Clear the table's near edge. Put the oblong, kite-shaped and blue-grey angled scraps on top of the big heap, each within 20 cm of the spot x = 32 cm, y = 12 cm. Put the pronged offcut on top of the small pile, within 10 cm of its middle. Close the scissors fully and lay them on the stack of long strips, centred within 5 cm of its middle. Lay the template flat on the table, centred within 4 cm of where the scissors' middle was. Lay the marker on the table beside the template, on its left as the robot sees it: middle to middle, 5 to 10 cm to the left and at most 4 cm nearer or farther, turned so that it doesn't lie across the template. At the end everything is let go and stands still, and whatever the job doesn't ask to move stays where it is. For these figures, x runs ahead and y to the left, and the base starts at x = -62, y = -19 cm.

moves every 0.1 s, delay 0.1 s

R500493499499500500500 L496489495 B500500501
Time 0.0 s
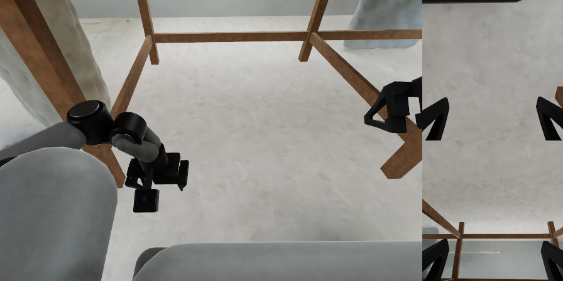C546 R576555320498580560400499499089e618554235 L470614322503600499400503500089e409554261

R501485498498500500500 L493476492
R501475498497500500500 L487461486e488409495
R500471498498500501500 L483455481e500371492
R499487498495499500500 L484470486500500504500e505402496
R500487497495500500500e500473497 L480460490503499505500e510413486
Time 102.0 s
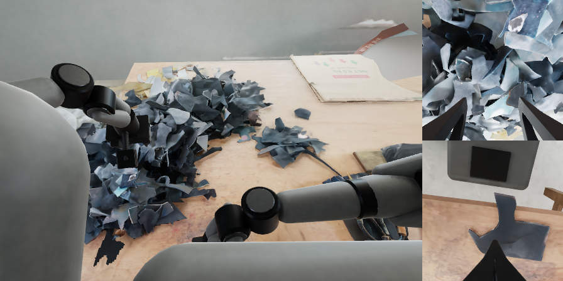C546 R504647281502599490401501486000e590568288 L447614351493596526402497482052e414534267

R497504494499500500521
R494509487498501500521
R492513483497502500540
R493515486498503500525
R495511494500503500514
R497510497
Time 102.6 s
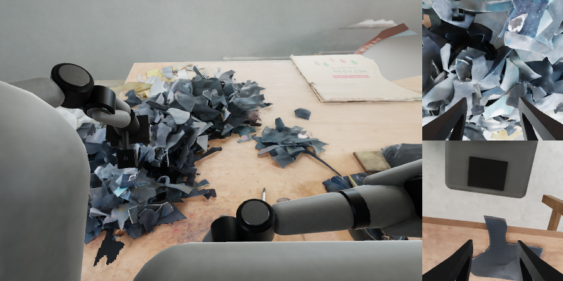C546 R502651274502599485401500487042e588572287 L447614351493596526402497482052e414534267

R498511500e494501503
R498511500e494500503
R498509499
R500500500500500500500
R500500500 B500500500
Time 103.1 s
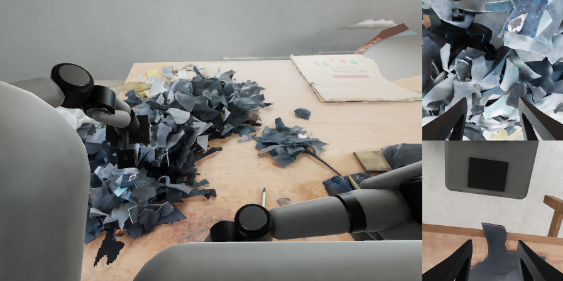C546 R502654274503599485401501488043e588573286 L447614351493596526402497482052e414534267

R498496501
R498499500
hold
R499501501499497501500
R498502502498494501500
R499504501497493500500
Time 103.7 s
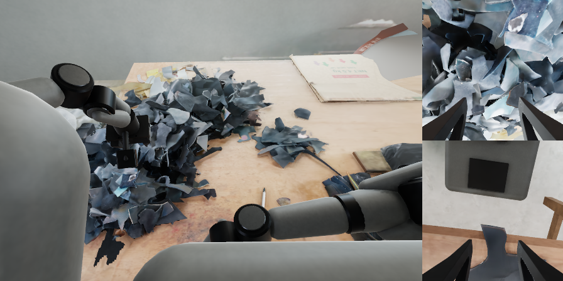C546 R502655273503599484401501485043e587574286 L447614351493596526402497482052e414534267

R499504503498493500500
R499504503498493500500
R498503505498494500500
R498504505499497500500
R499505504
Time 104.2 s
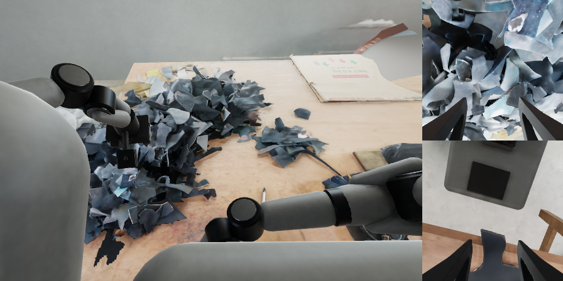C546 R502657273506598480404501473043e584574288 L447614351493596526402497482052e414534267

R499505502
R500506502
R499504502
R499503501
R499502501
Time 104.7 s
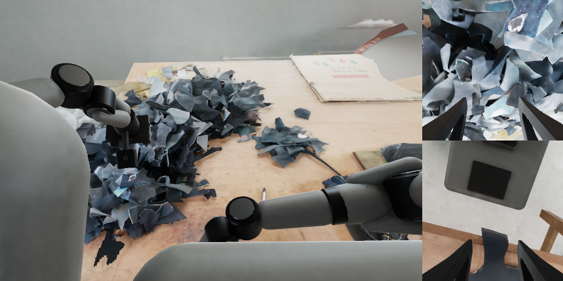C546 R502658274507598480404501473043e583574289 L447614351493596526402497482052e414534267

hold
hold
hold
hold
hold
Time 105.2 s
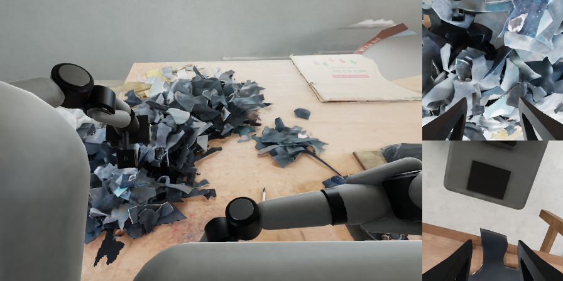C546 R502659274506598480404501473043e583575289 L447614351493596526402497482052e414534267

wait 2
R500501501
R500501501500500501460
R500501501500500500460
R496499500500501502469
R495498501500502502478
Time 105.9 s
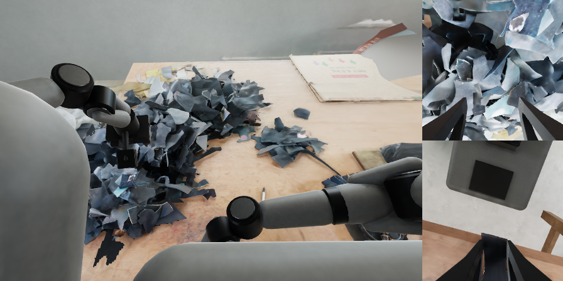C546 R503659274508598480404502471022e583574289 L447614351493596526402497482052e414534267

R497498500500501501478
R497498500500501501478
R497498500
R497498500
R497498500
R498499500
R498499500
R498499500
R497498500
R497498500
R497498500
R498498500
R497498500
R498499500
R498499500
R498490501
R499482503
R506473512
R515470522
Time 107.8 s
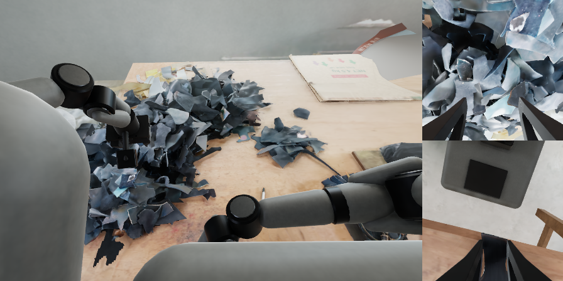C546 R501655274504598479404498472022e584573289 L447614351493596526402497482052e414534267

R520471530
R520472528
R514482516
R507492506
R503497498
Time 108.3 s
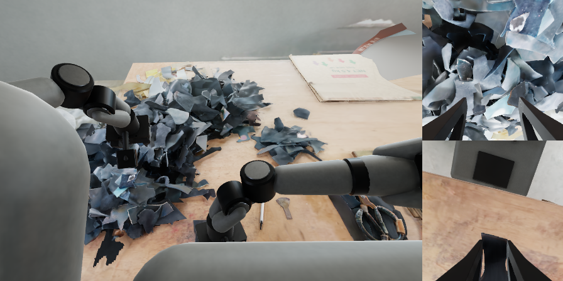C546 R507644287504598481403499474022e589563291 L447614351493596526402497482052e414534267

R502498496
R502498496
R502498496
R501498497
R501498498
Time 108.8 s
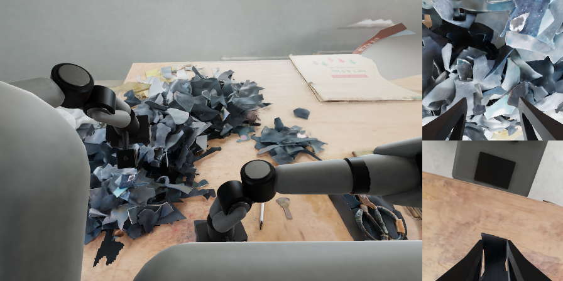C546 R508644287505598481404500473022e590563291 L447614351493596526402497482052e414534267

hold
hold
hold
hold
R510496510502502500490
R521492520503504500490
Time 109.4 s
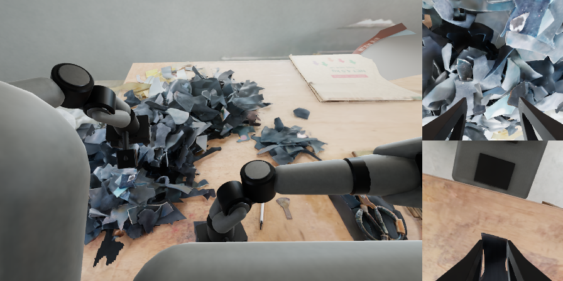C546 R508643286505598480404500473022e590562291 L447614351493596526402497482052e414534267

R521493520503504500490
R520492524504504500490
R521491524504503501490
R524488528505504501490
R519493521503504500490
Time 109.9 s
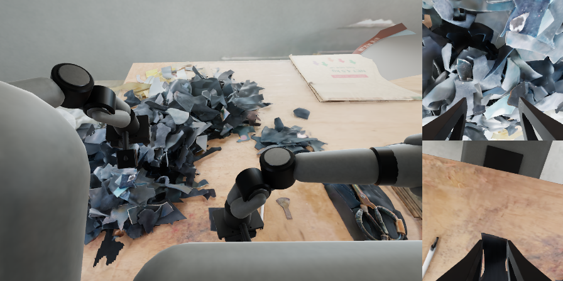C546 R518640295504599485402501478022e597555289 L447614351493596526402497482052e414534267

R517494519503503500490
R518494524503504501490
R525493533505505500490
R519496523504504500490
R517498522503504500490
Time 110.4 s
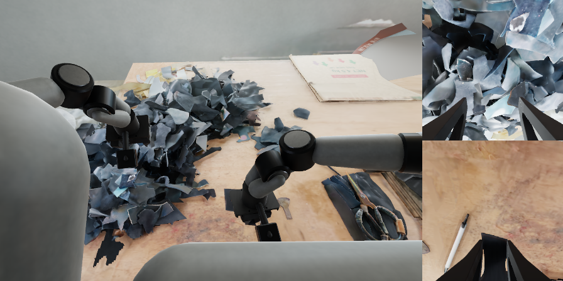C546 R527637305503599489402501483022e601549286 L447614351493596526402497482052e414534267

R519499528504504500490
R524498537505505500490
R518498525504504499490
R517500524504503499490
R518502530505504500490
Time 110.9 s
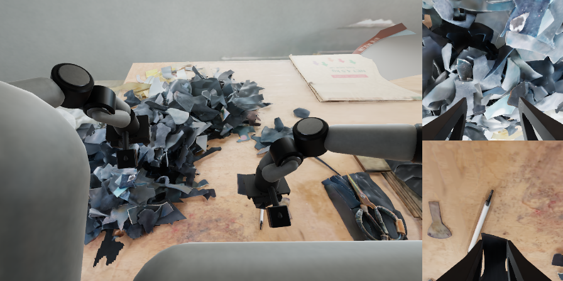C546 R536637316503600493401502490022e604546285 L447614351493596526402497482052e414534267

R523502538506505500490
R515501524504503500490
R515502521503503500490
R517502528504503500490
R523502537505505499490
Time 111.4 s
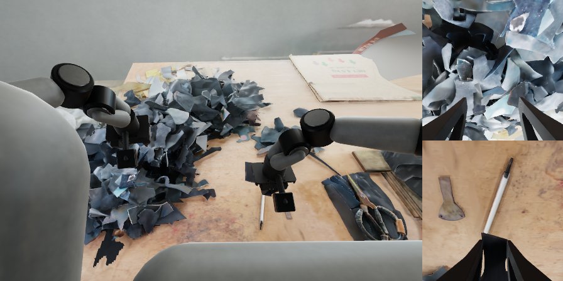C546 R543637328502600499400502495022e604545285 L447614351493596526402497482052e414534267

R514501523503503500490
R512501522503502500490
R515502527504503501490
R522503536505505500490e498509503
R514502521503503500490e499508501
